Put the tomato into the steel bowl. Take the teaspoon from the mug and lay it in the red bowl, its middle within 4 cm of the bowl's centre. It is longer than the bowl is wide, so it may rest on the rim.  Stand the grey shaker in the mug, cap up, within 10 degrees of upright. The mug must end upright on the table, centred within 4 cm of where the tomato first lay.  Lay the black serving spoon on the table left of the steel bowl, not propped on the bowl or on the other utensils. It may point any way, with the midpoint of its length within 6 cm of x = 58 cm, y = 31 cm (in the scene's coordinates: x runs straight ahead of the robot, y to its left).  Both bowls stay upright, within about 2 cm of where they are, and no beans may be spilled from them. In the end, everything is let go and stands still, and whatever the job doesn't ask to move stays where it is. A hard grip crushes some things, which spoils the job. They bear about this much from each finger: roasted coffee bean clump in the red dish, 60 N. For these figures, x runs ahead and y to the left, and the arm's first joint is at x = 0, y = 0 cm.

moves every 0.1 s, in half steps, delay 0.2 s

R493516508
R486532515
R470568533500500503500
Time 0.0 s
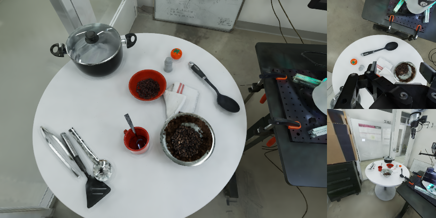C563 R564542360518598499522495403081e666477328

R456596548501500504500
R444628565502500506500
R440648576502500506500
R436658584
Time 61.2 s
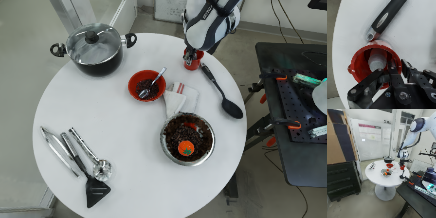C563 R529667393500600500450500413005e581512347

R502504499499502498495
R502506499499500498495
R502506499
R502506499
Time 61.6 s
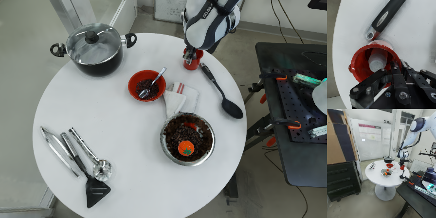C563 R529667393500600500450500413004e581511347

R502506499
R502506499
R498490501
R494474505
R475464517
R458458527
R435466544
R421476555
R416490558
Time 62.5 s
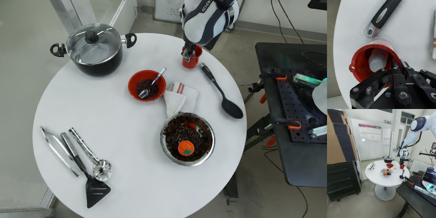C563 R523661395499600498450498413004e581511347

R419506562
R437524553504500495496
R454536545505500494496
R471542535505500494496
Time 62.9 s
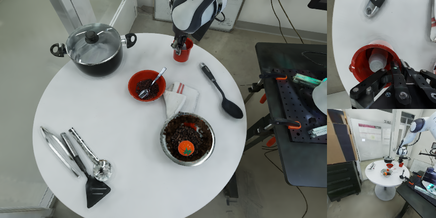C563 R513659401498600498450497413004e580514348

R481544527505500494496
R487540522505500496496
R488536521
R489526518
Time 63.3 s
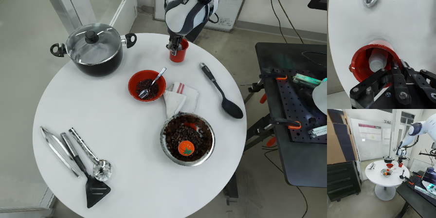C563 R512664402499600498450498414004e577519349

R486518518
R485512516
R485510516
R486510515
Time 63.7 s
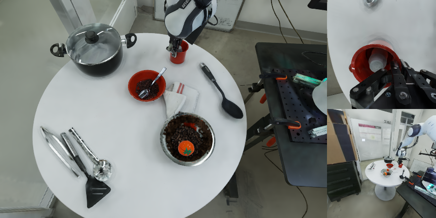C563 R512666403500600498450498414004e576521350

R486510515
R488510514
R493508510
R496508505
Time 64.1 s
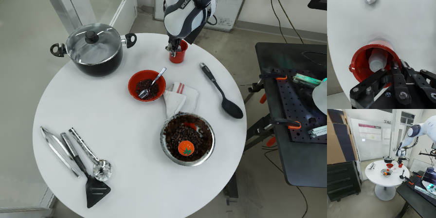C563 R511666404500600499450499414004e576521350

R500508503
R502508499
R503508498
R503506498
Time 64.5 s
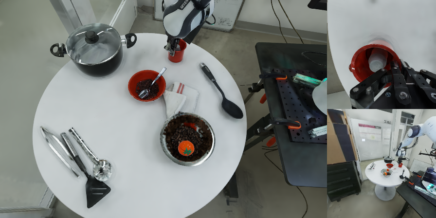C563 R510667405500600500450500414004e576522351

R502506496499500498514
R501504494499500498513
R498502491499500498512
R498496491
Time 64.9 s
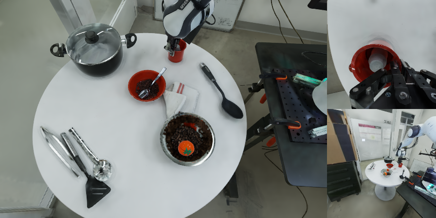C563 R510668405500600500450500414015e576523351

R497470492
R496448495
R499410496499504498500
R504374492498510497500
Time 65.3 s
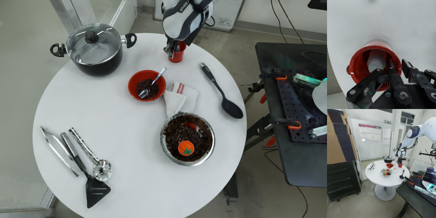C563 R509668404500600500450500414017e576522350

R521366484496520495500
R539372473492528493500
R583412447491536492510
R620450427490542490510
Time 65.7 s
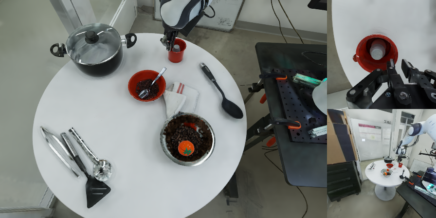C563 R507654406499600500443500418017e579516349

R656480405490548490519
R678494390488556491511
R683500387490558493520
R683500387489560496511
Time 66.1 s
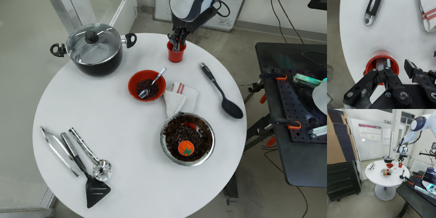C563 R523652398505600495426500432037e584507345

R661502398490554497517
R638504411492548499509
R601500428494536499509
R574496442496528501500
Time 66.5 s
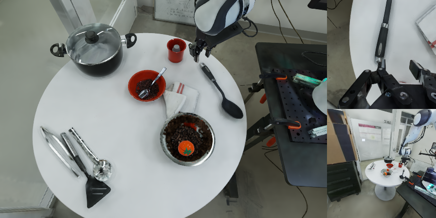C563 R546658385507599490411501455055e588501342

R544486459497518502500
R525480471498512504500
R517476480498508504500
R514474482496506505500
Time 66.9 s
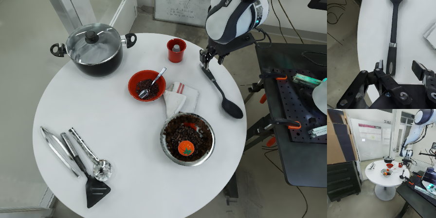C563 R553660381508599488407503463057e589500341

R512476483496506505500
R514476482496506505500
R511478484
R509482488
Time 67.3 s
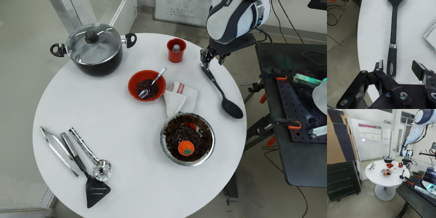C563 R554659380506599487406502465057e590498341

R505490494
R502496499
hold
R497506502
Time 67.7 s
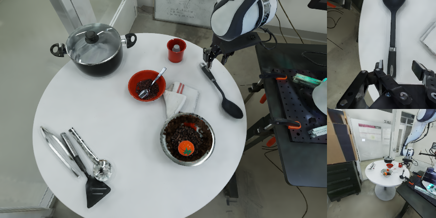C563 R555656378504599486406500466057e593496341

R498506504
R498506504
R498506504
R498506504
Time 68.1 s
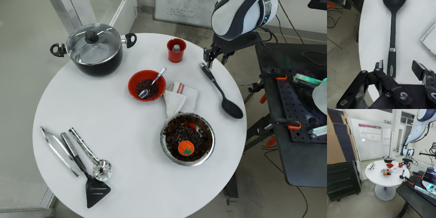C563 R555656378504599486406500466057e593496341

R498506504
R498506504
R497506502
R497506502
R497504502
R496502501
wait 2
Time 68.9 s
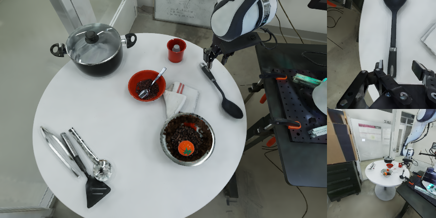C563 R555657378505599487406500466057e593496341

hold
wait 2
R500514497
R502532496500498500500
R502560496
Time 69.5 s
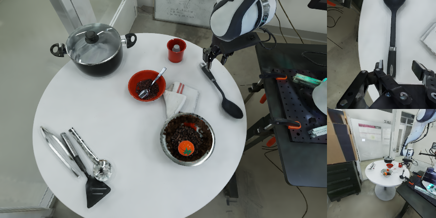C563 R554658378505599486406500466057e591498341

R503586498502496499500
R504590499
R504586502
R502568503
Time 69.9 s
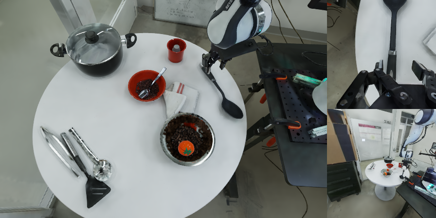C563 R555666376505599487406500465057e587502343

R500554503
R498540504
R500532503
R498520504
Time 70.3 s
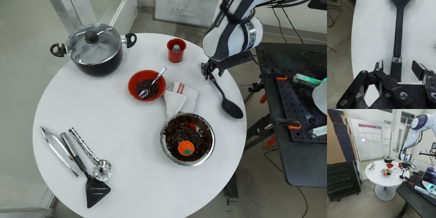C563 R556676375506599487407501464057e582510346

R499512506
R498504507
R498500507
R498500507
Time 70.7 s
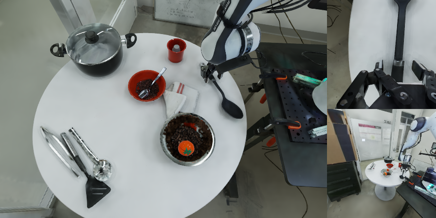C563 R556678375506599487407501464057e581512348

R499500506
R501500504
hold
hold
hold
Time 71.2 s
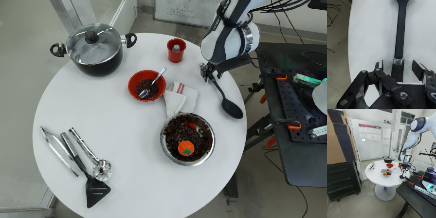C563 R556678376505599487407500464057e581512348

hold
hold
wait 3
R500500500500498500460
R500500500500498500460
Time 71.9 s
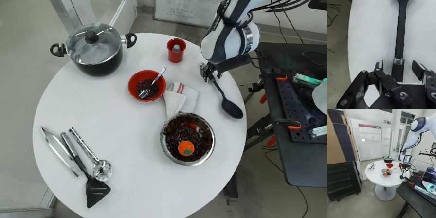C563 R556678376505599487407500464057e581512349

R500500500500498500460
R500500500500500500460
R500500500500500500463
R500500500500500500472
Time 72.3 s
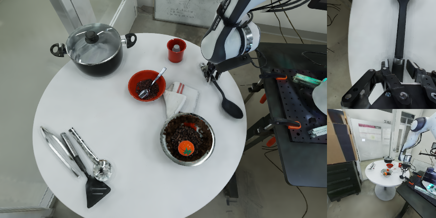C563 R556678376505599487407500464028e581512349

R500500500500500500476
R500500500500500500477
R500500500500500500477
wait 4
R492482499500496500490
R486464498500490500490
R469422496500480500490
R457384493499470498490
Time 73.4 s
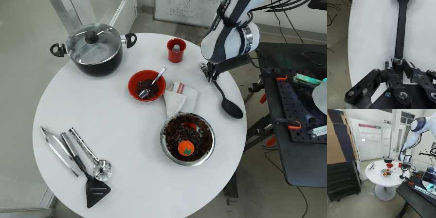C563 R555677376505599488408500461023e582510346

R443346478498462497490
R437324463498460497490
R438348421498458497490
R443380385496456495490
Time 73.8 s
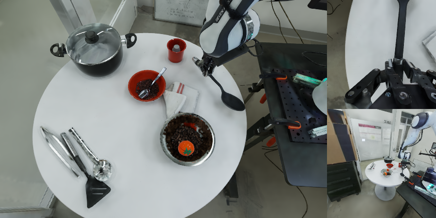C563 R545663377506599490416500445023e586503340

R452428351498456494490
R454462334500456493490
R454484329500456493490
R450490327501456492490
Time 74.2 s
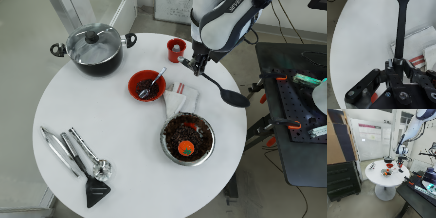C563 R532649358507599491432498427023e592495330

R440490335501456492490
R434492339502456493490
R429498343502456493490
R429502346504456492490
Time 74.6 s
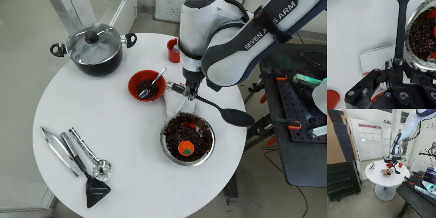C563 R521647326509599492455497411023e591496319

R426504346504456492490
R424506347507456492490
R421506346507456492490
R419506346508458494490
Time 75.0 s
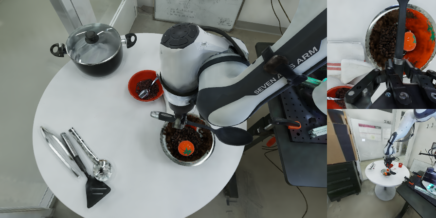C563 R512647304511599493475496403023e588500311

R417508347508458494490
R414508347509456496490
R413508348509456496490
R410510348509454496490
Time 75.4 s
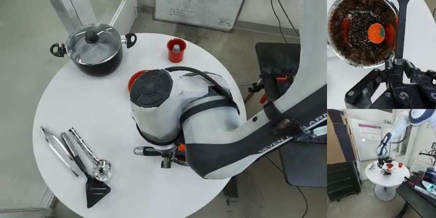C563 R501646278512599496499496400023e584509303

R416526366509456496490
R421544382510458497490
R436590423509472498490
R451626455509482498490
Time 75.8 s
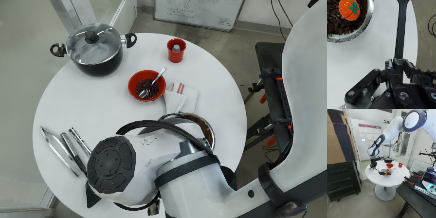C563 R491647254513599499521496402023e578524295

R466636485509490498490
R476630501509494498490
R481594504509496498490
R481562504508496501490
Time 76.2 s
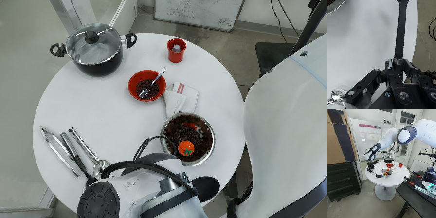C563 R487666248514599500526496404023e574541291

R484536505508498501490
R486524505508498501490
R492520506507498500490
R497520510507498500490
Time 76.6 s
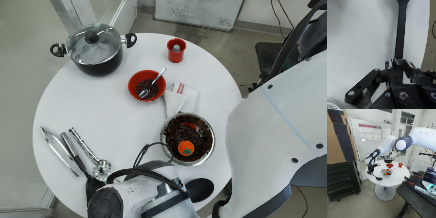C563 R486675247514599500527497404023e572552290

R498514511507498500490
R497508510507498500490
R496502508507498500490
R495498506507498500490
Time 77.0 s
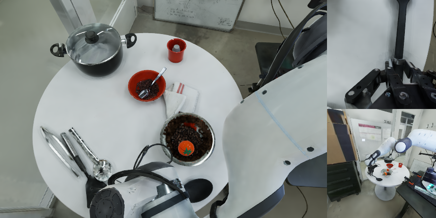C563 R486678248514599501527497404023e572555290

R496498508507498500490
R497500510507498500490
R499500508507498500490
R502500506
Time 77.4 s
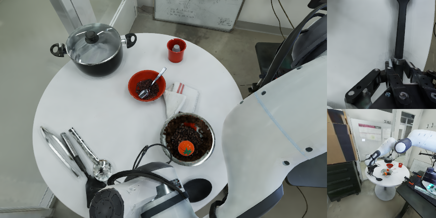C563 R485678248513599502528498404023e572555290

hold
hold
hold
hold
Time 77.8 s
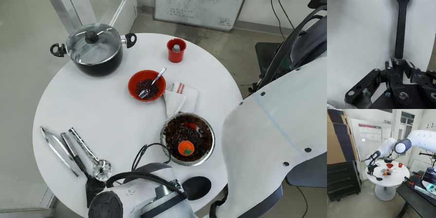C563 R485678249514599504528500404023e572556290

hold
R502498499500500500529
R502498499500500500529
R502498499500500500528
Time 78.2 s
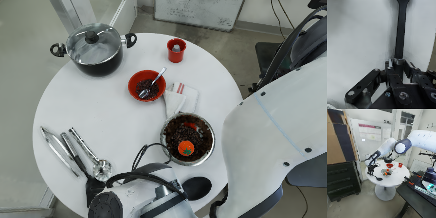C563 R485678249514599504528500404023e572556290

R500496500500500500521
R500478500500500500513
R500458500500500500505
R501418502500500500510
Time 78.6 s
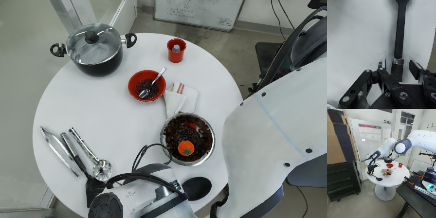C563 R485677248513599504528500404052e572555290

R505382504502500499510
R510366507500500497521
R518364511502500496514
R524392515502500496518
